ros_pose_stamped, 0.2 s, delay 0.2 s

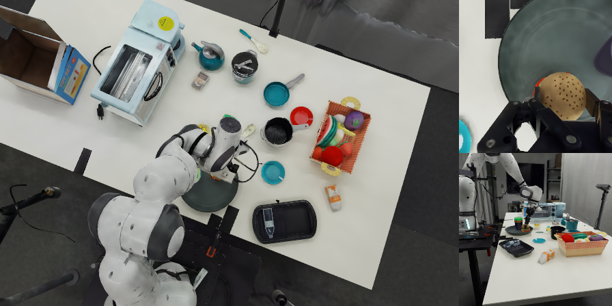R 451 -25 65, -35 2 -94, 9 100 -1, 62. Camera 315 -120 1395, 16 6 -98, 34 -94 0
pose: {position: {x: 0.4510, y: -0.0245, z: 0.0654}, orientation: {x: -0.044, y: -0.983, z: -0.001, w: 0.178}}
gripper: {position: 0.0622}

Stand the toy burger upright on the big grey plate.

pose: {position: {x: 0.4487, y: -0.0208, z: 0.0698}, orientation: {x: -0.046, y: -0.984, z: -0.011, w: 0.172}}
gripper: {position: 0.0226}
